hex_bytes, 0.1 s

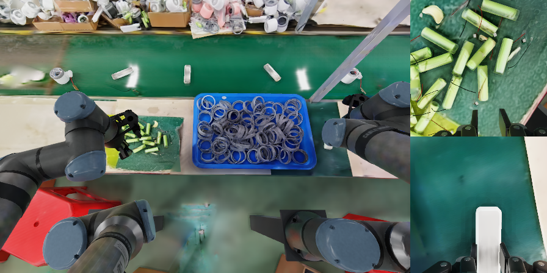R 505 740 282, 0 100 0, 95 0 -30, 27. L -293 683 216, 1 100 0, 50 -1 -87, 27. Camera 755, -1 93 36, 100 1 0

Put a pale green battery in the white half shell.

800800800800800800FF68487F7834800800800B27
